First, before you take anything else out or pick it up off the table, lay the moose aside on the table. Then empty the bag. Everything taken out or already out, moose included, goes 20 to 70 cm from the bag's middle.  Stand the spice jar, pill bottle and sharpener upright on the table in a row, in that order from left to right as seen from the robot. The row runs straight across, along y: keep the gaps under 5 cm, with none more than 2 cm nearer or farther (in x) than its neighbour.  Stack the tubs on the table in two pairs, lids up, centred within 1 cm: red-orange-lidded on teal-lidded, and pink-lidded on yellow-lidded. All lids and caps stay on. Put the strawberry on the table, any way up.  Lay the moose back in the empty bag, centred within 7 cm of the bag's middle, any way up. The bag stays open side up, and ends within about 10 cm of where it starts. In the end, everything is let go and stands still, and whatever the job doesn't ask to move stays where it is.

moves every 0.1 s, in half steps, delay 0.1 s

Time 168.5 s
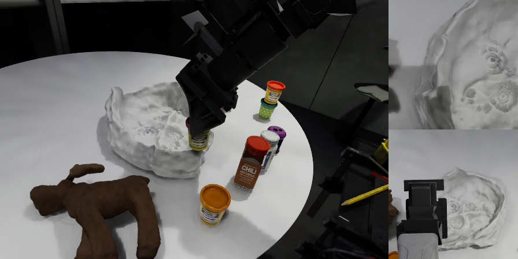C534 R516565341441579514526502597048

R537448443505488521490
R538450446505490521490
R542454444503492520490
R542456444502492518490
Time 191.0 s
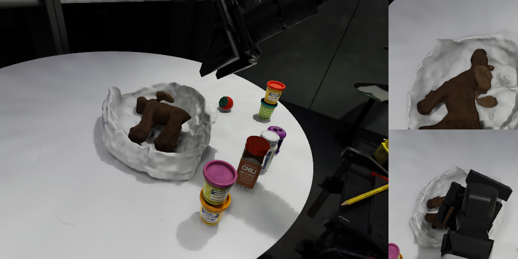C534 R518546361424561522551535579074

hold
hold
hold
hold
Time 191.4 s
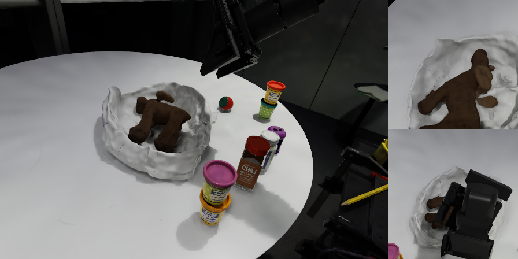C534 R518546361424561522551535579074

hold
hold
hold
hold
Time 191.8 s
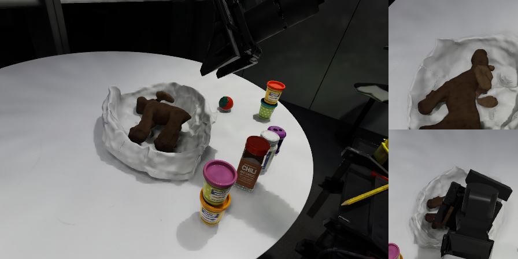C534 R518546361424561522551535579074

hold
hold
hold
hold
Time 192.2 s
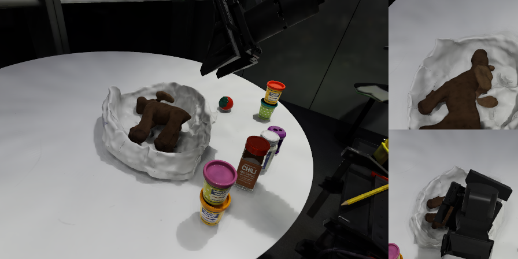C534 R518546361424561522551535579074

done
